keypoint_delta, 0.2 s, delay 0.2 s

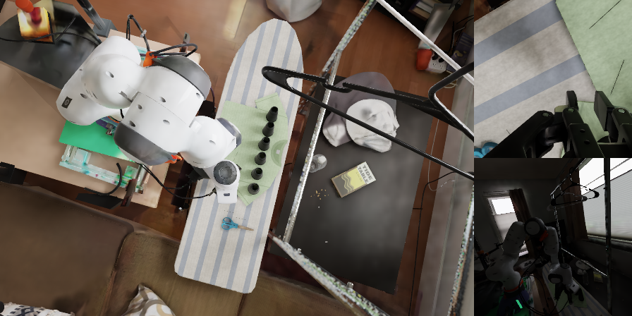R -37 1236 103, -1 100 1, 69 0 73, 21. Camera 1425, 0 99 16, 100 0 0

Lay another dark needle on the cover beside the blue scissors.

R516506549497499504509499490
